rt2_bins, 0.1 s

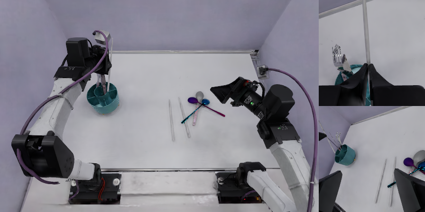R 284 -193 287, 84 52 -16, 33 -73 -60, 90. L 432 247 265, 81 -30 -49, -35 -94 0, 5. Camera -110 43 857, 50 -1 -87, -1 -100 0

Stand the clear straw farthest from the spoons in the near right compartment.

0 128 128 128 128 128 128 2 128 128 119 128 127 128 255
